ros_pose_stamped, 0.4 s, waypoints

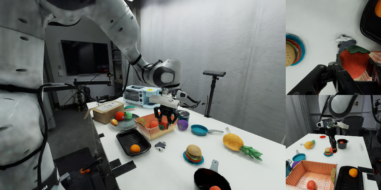R 532 -17 155, -11 7 -99, -35 93 10, 43. Camera 107 -411 486, 57 78 -26, 80 -60 -3
pose: {position: {x: 0.5321, y: -0.0169, z: 0.1551}, orientation: {x: 0.181, y: -0.982, z: -0.043, w: 0.047}}
gripper: {position: 0.0435}

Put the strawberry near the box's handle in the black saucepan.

pose: {position: {x: 0.4952, y: -0.1939, z: 0.1422}, orientation: {x: 0.408, y: -0.912, z: -0.026, w: 0.029}}
gripper: {position: 0.0039}
